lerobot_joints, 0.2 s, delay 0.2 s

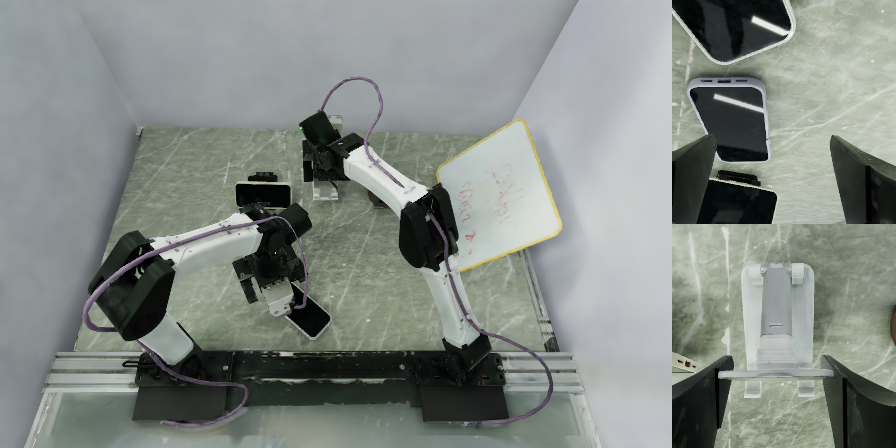R joints 37 135 123 -44 19 27, 477 2 115, 62 5 -79, 6 -100 -1, 65. L joints -45 90 60 -61 -1 109, 213 140 83, -1 1 -100, -44 90 1, 86. Camera -199 26 965, 52 -5 -85, -1 -100 5
{"right_j1.pos": 36.6, "right_j2.pos": 134.6, "right_j3.pos": 122.5, "right_j4.pos": -43.9, "right_j5.pos": 18.8, "right_j6.pos": 27.2, "right_grip.pos": 74, "left_j1.pos": -45.4, "left_j2.pos": 89.7, "left_j3.pos": 59.5, "left_j4.pos": -60.7, "left_j5.pos": -0.7, "left_j6.pos": 109.0, "left_grip.pos": 99}

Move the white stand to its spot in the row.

{"right_j1.pos": 37.2, "right_j2.pos": 136.7, "right_j3.pos": 119.1, "right_j4.pos": -39.3, "right_j5.pos": 21.3, "right_j6.pos": 29.0, "right_grip.pos": 26, "left_j1.pos": -45.4, "left_j2.pos": 89.7, "left_j3.pos": 59.5, "left_j4.pos": -60.7, "left_j5.pos": -0.7, "left_j6.pos": 109.0, "left_grip.pos": 100}
